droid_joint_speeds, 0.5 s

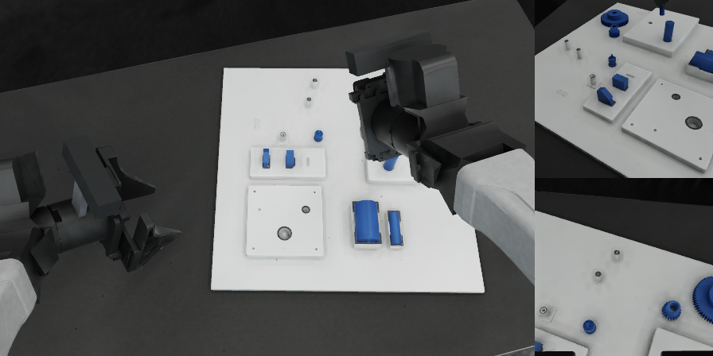R joints 3 108 82 -17 0 -2, 499 -226 116, 74 4 -67, 7 -100 1, 10. L joints -6 120 87 -18 58 45, 471 76 90, 25 -88 -41, -96 -28 1, 73. Camera 169 6 763, 42 -11 -90, -27 -96 -1

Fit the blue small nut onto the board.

[0.23, 0.11, 0.00, -0.12, -0.02, -0.01, 1.00, 0.00, 0.00, 0.00, 0.00, 0.00, 0.00, 0.01]
